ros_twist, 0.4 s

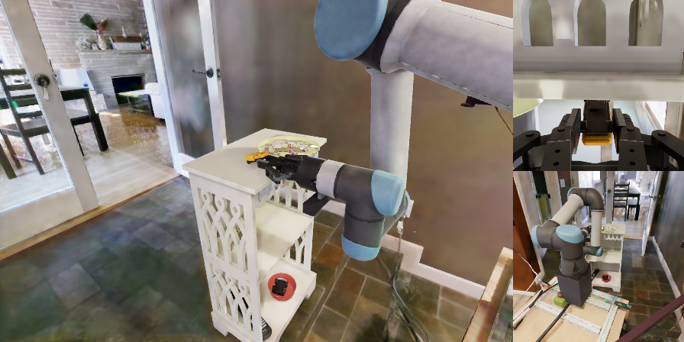R 582 193 31, 99 16 -3, -16 99 -2, 27. Camera 148 585 278, 70 -57 -42, -64 -76 -4

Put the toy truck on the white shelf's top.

twist: {linear: {x: -0.006, y: 0.005, z: -0.003}, angular: {x: 0.01, y: -0.03, z: -0.01}}
gripper: {position: 0.000}
